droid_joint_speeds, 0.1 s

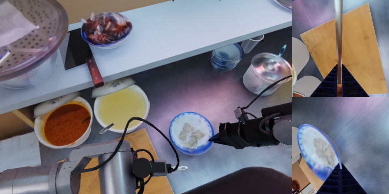R joints 7 -33 -24 -120 -70 90 -47, 289 -290 75, 39 43 -82, -56 -59 -58, 3. L joints -81 47 -69 -129 70 87 96, 278 38 140, 14 -14 -98, -93 31 -18, 11. Camera 147 35 817, 48 -18 -86, -35 -94 0

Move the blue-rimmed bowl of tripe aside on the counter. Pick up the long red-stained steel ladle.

[0.28, -0.08, -0.01, -0.20, -0.28, 0.07, -0.43, 1.00, -0.05, 0.04, 0.08, -0.14, -0.14, -0.09, 0.08, 1.00]
